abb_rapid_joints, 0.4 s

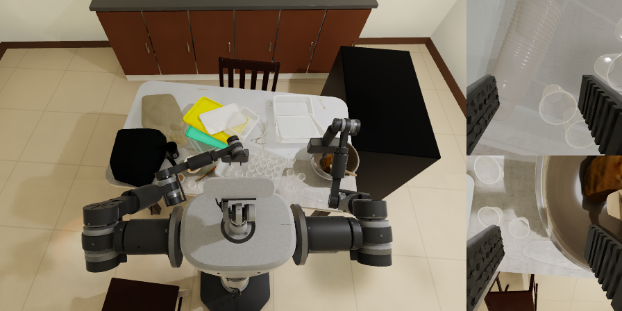R joints -69 75 101 -108 13 130 -5, 484 -433 199, 2 -1 -100, -3 -100 1, 57. L joints -124 -106 160 -67 -22 89 -68, 502 -8 95, 10 -5 -99, -4 -100 5, 54. Camera -179 15 1399, 49 -1 -87, -2 -100 0
T_ROB_R: MoveAbsJ [-68.7,74.9,100.9,-108.4,12.6,130.4,-5.4], vmax, fine, tool0;
T_ROB_R: g_MoveTo 56.5;
T_ROB_L: MoveAbsJ [-123.5,-106.4,159.8,-67.1,-21.5,89.0,-68.1], vmax, fine, tool0;
T_ROB_L: g_MoveTo 54.2;

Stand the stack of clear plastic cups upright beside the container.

T_ROB_R: g_MoveTo 55.6;
T_ROB_L: MoveAbsJ [-126.0,-102.4,162.9,-69.6,-24.4,86.3,-49.7], vmax, fine, tool0;
T_ROB_L: g_MoveTo 54.8;
